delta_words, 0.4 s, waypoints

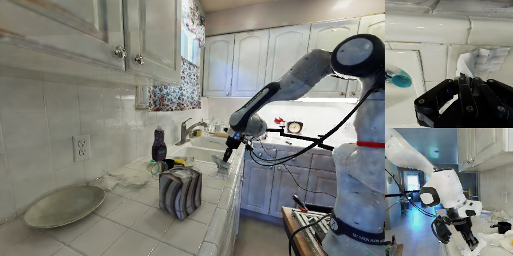R 185 336 840, -32 94 8, -32 -3 -95, 5. Camera 383, 0 16 99, 100 -3 0

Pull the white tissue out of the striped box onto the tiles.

R left 1 down 5 away 12 tipaway 2 close 5
